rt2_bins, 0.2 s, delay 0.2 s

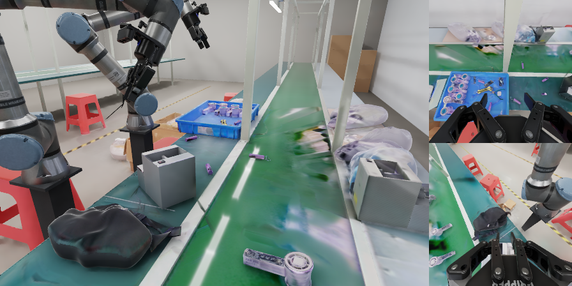R 376 -284 325, -22 -51 -83, -82 56 -13, 31. L 372 363 440, 50 2 -86, 3 -100 -1, 88. Camera 835 -917 477, -29 89 -36, 95 31 1

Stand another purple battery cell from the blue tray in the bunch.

0 127 128 128 128 128 127 163 128 128 128 128 128 128 0
